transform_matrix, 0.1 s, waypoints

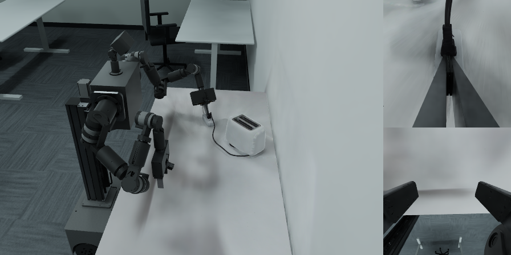R 296 -418 191, 2 0 -100, -2 -100 0, 86. L 449 376 47, 30 -57 -76, -89 -45 -1, 0. Camera 543 -1561 1262, -8 82 -56, 99 10 0
right matrix: 1.000 -0.019 0.022 0.296 -0.019 -1.000 -0.002 -0.418 0.022 0.001 -1.000 0.191; gripper: 0.086
left matrix: 0.333 -0.894 0.298 0.449 -0.686 -0.447 -0.574 0.376 0.647 -0.013 -0.762 0.047; gripper: 0.000

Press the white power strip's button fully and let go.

right matrix: 1.000 -0.019 0.022 0.296 -0.019 -1.000 -0.002 -0.418 0.022 0.002 -1.000 0.190
left matrix: 0.336 -0.899 0.280 0.448 -0.695 -0.438 -0.571 0.377 0.636 -0.003 -0.772 0.054
